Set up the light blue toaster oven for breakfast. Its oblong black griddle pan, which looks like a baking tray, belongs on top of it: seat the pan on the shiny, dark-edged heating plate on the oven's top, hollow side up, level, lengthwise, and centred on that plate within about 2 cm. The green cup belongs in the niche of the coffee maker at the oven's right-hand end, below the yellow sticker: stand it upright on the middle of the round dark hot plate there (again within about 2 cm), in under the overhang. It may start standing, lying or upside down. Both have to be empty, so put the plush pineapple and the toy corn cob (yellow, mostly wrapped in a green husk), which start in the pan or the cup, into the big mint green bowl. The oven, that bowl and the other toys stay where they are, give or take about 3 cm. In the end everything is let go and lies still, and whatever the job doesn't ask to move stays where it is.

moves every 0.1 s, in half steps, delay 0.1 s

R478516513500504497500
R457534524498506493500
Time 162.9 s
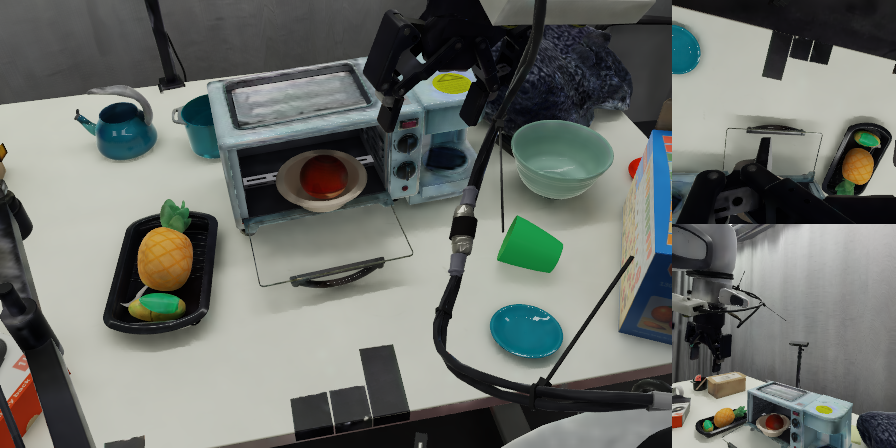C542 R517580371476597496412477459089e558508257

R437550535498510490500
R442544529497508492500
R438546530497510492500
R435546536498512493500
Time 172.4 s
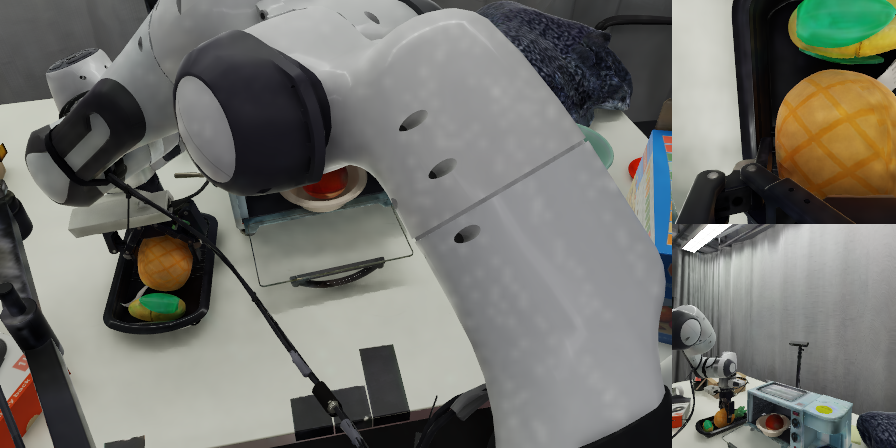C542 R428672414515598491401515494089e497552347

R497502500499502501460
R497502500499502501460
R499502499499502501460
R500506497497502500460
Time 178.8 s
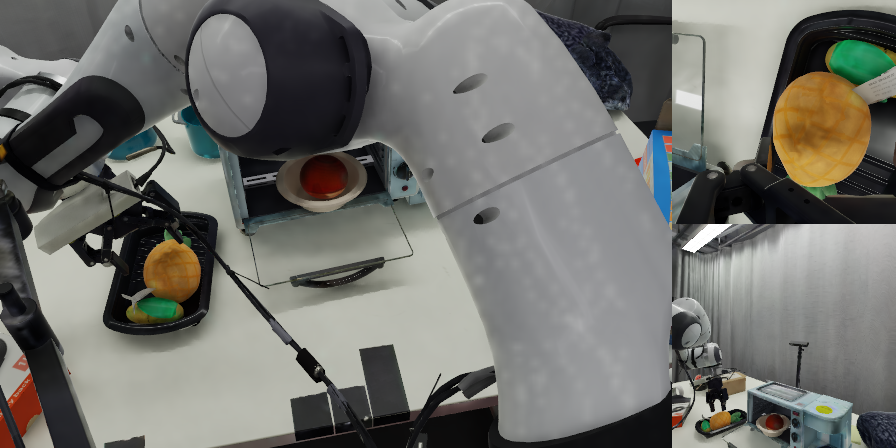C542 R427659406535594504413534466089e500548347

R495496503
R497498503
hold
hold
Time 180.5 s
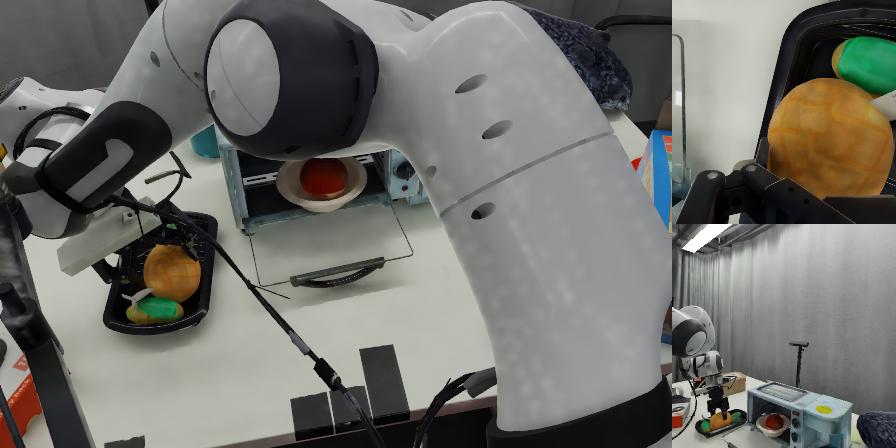C542 R431670406535594504412534467089e501552350

R510522507
R509518505
R506512505
R504506504
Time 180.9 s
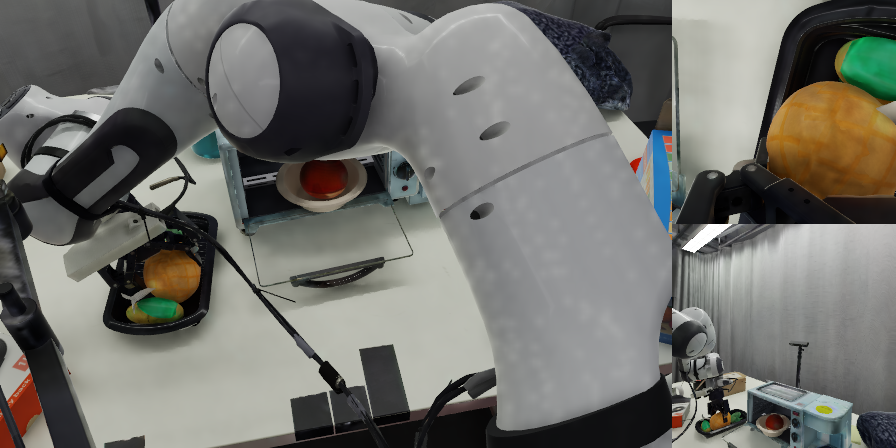C542 R432672406535594504412534467089e501553350

R504504504
R504502504
R504502504
R504500504
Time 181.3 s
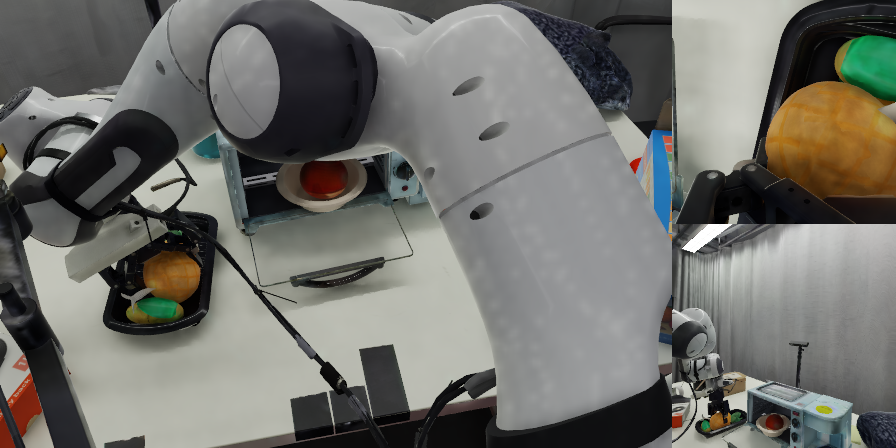C542 R431673407534594504412534467089e501553351

R504498501
R503494500
R503492500
R501490499
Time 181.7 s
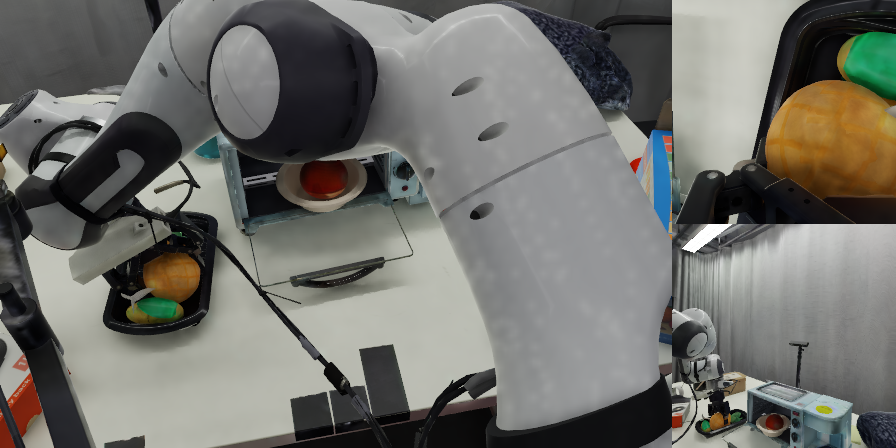C542 R432674407534594505412534467089e502553351

R501492499
R500496497
hold
hold
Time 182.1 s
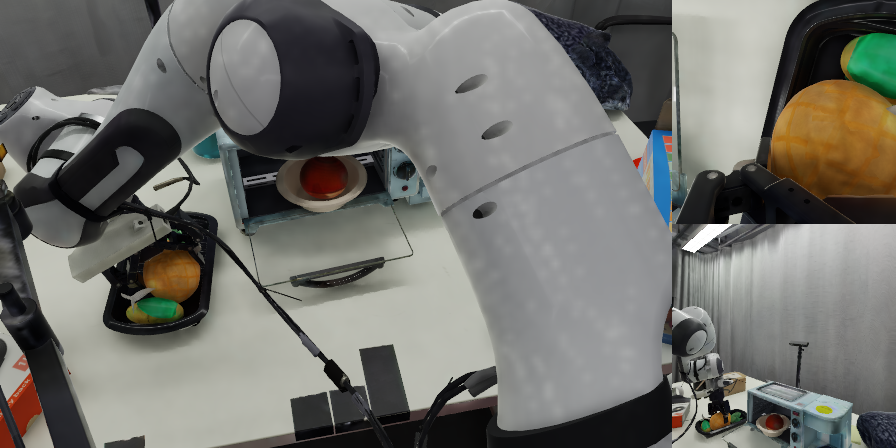C542 R432672407534594506412534467089e502552350

hold
hold
hold
hold
R499502499499500499460
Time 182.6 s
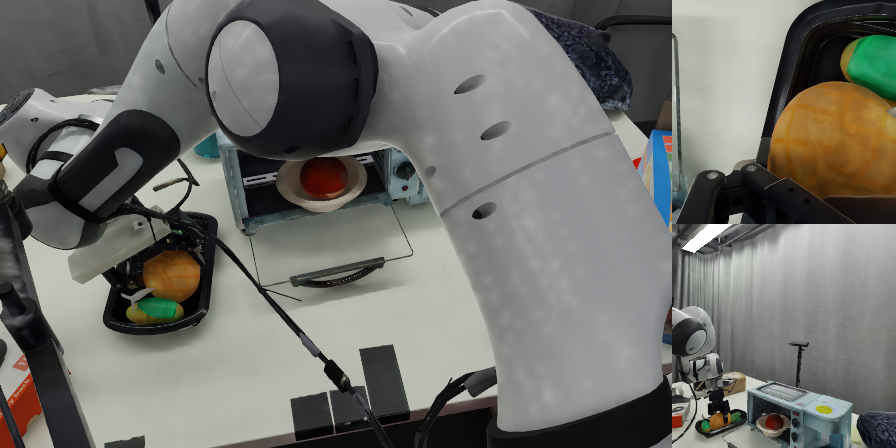C542 R432673407534594506412534467089e502552350

R499502499499500499460
R499502499499500499460
R500502500499500499460
R501502501499500499460
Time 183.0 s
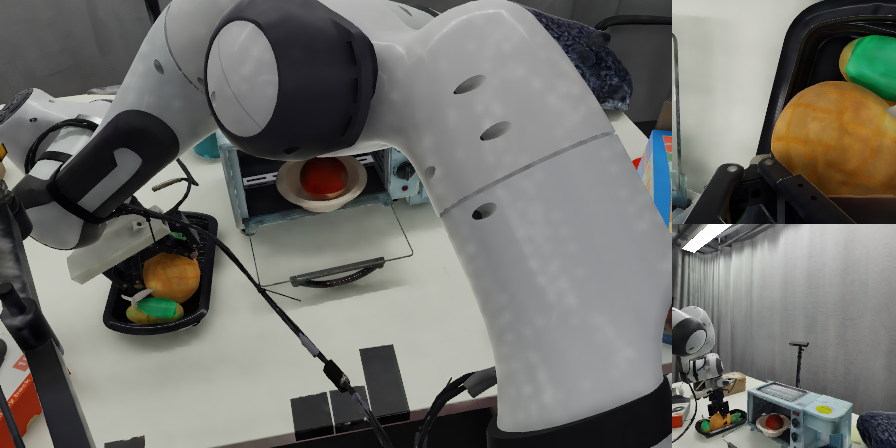C542 R432672407534594506412534467072e501552350

R501502501499500499460
R500502500499500499460
hold
hold
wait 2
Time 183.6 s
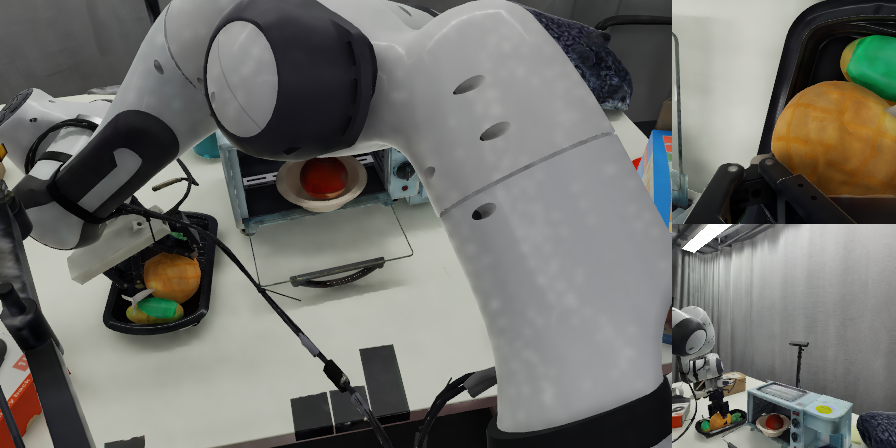C542 R432672407535593506412535467072e501552350

hold
R497504500
hold
hold
